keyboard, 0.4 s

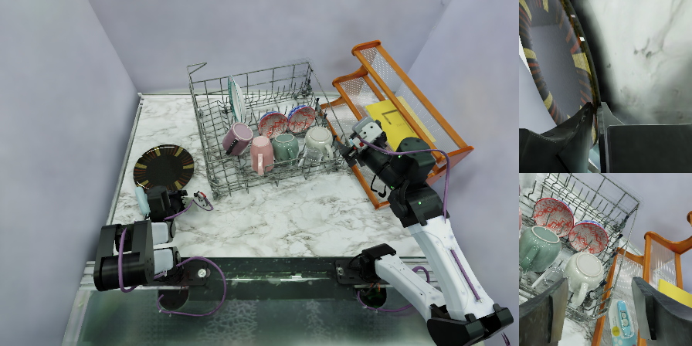R 242 601 455, -49 12 86, 72 -50 48, 60. L -312 928 438, 3 58 81, 22 79 -57, 8. Camera 948, 1 87 49, 100 -1 0

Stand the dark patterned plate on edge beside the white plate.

R> x1 L> d3 r35 s6 k5 l2 x8
